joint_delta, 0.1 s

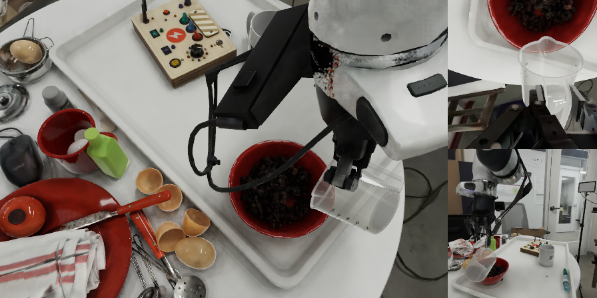R joints 2 41 15 -100 6 137 -101, 616 222 188, -11 23 -97, -93 -36 1, 25. Camera 831 239 547, -30 -34 -89, -75 66 0

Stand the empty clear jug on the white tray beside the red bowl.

R614427417405362555609475
